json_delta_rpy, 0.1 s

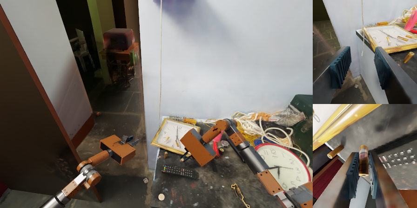R 516 -147 77, 6 43 -90, -72 -61 -33, 12. L 594 127 127, 76 -56 -34, -60 -80 0, 33. Base. Camera 55 2 774, 80 0 -60, 0 -100 0

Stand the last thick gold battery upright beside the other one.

{"right": {"position": {"x": 6.4, "y": 11.5, "z": -1.7}, "rotation": {"roll": 1.4, "pitch": 6.0, "yaw": -5.5}, "grip": 0.08}}
